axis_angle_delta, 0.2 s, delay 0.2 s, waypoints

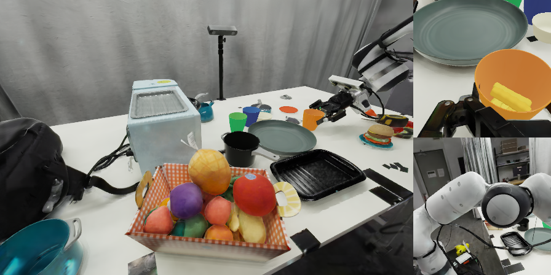R 642 -260 48, 40 77 -49, 88 -47 0, 72. Camera 409 515 378, 67 -53 -52, -63 -77 -3

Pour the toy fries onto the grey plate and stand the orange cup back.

position: 0.2 0.8 4.4; rotation: -0.85 0.39 0.35 9.5; gripper: 3.3
